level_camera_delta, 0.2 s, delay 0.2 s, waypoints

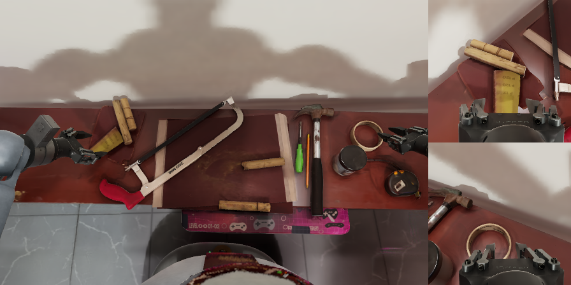R 485 935 345, -25 80 54, 91 0 41, 35. L -331 950 313, 37 86 34, 68 0 -73, 71. Camera 993, 0 95 32, 100 0 0

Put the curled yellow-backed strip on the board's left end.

R507508507497500498499 L499501500500500500499
